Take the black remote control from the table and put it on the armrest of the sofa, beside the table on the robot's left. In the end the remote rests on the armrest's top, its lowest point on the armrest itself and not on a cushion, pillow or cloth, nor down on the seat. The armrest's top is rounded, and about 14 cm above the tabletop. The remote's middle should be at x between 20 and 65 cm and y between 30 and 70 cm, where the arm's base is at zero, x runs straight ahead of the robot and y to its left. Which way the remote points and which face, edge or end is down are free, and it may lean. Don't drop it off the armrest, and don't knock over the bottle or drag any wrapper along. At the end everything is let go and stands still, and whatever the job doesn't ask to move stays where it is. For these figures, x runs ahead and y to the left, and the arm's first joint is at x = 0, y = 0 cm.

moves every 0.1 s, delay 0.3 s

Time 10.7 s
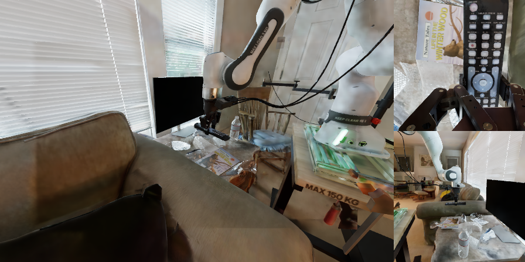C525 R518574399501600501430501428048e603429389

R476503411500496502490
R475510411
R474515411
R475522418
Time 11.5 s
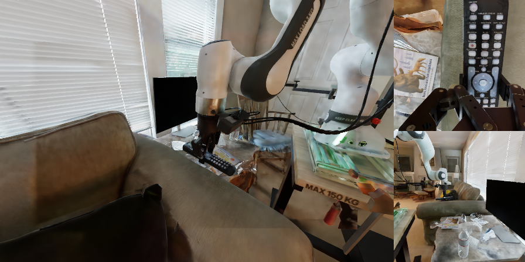C525 R509575344497600502437500423048e597435369

R489526495
R491516498
R492508498
R493503497
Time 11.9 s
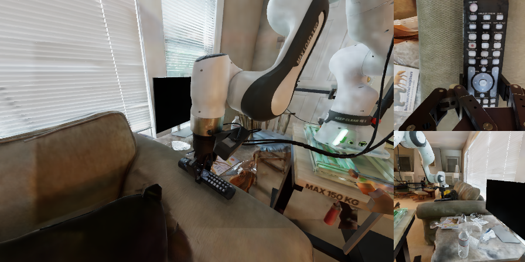C525 R506583333498600502437501423048e592443363

R494501497
R495501497
R496502497
R497503498
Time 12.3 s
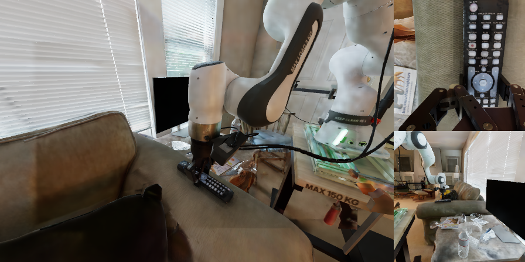C525 R505586333499600503436501423048e591446363

R498502498
R499502498
hold
hold
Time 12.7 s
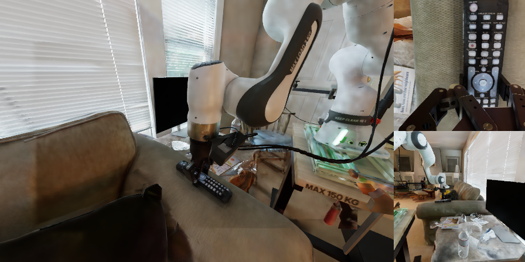C525 R504586332498600503436501423048e591446363

hold
hold
R501501500500500500524
R501501500500500500524
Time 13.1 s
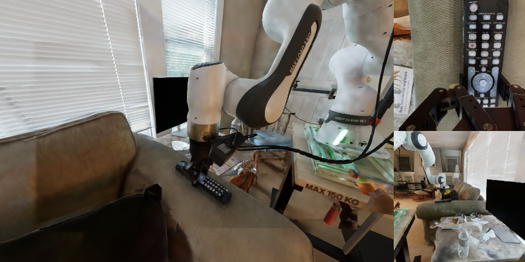C525 R504586332498600502436500423048e590446363

R501501500500500500524
R501500500500500500516
R501499501500500500507
hold
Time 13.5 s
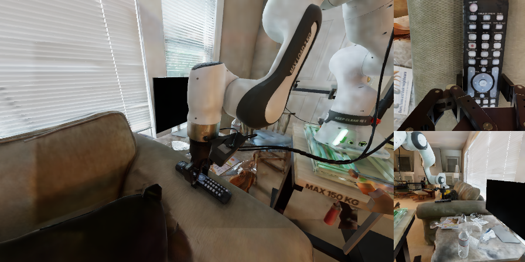C525 R504586332497600502437500423060e590447363

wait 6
R501492500
R501486500
R501468500500500500518
R502451501500500500518
R506438502500500499514
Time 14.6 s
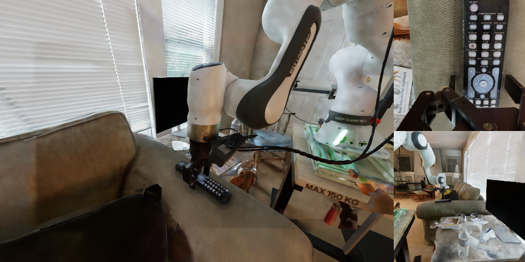C525 R504586332497600502437500423071e591446363

R510431504501500497505
R513442504501500497500
R514457503501500497500
R514477502500500497500
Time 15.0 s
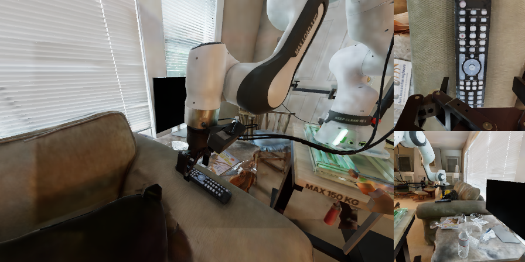C525 R501575331495600501437497423089e594441364

R513491502500500496500
R512498502500500496500
R510500501499500496500
R509499500499500497500
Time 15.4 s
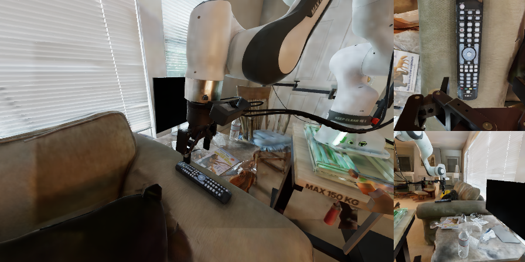C525 R501562332494600502437498423089e599434366

R508498500499500497500
R507497500
R505497500
R503497500
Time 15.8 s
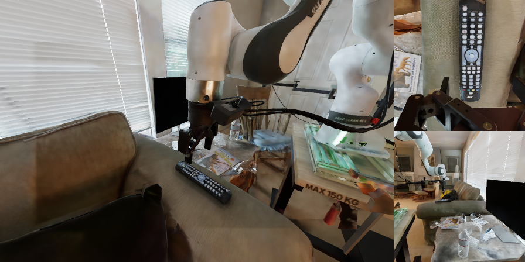C525 R502562332495600502436499423089e599434366

R502498500
hold
hold
hold
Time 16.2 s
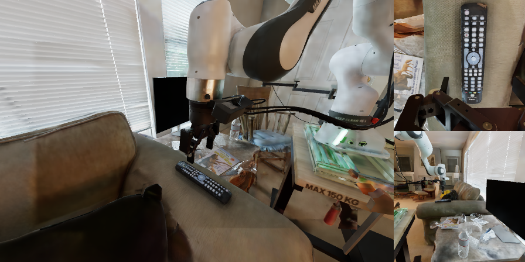C525 R504562332497600502436500423089e600433366

hold
hold
hold
hold
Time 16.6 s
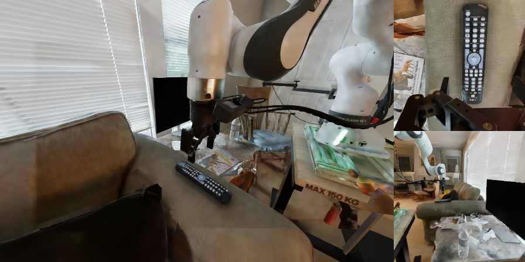C525 R504561332498600502437500423089e600433366

hold
hold
hold
hold
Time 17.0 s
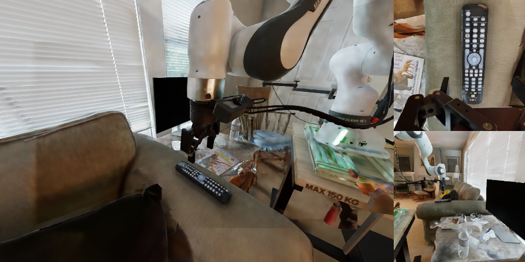C525 R504561332498600502437500423089e600433366

hold
hold
hold
hold
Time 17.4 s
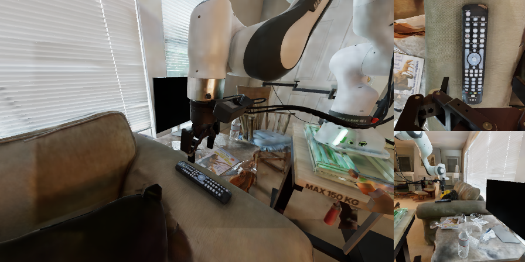C525 R504561332498600502437500423089e600433366

done
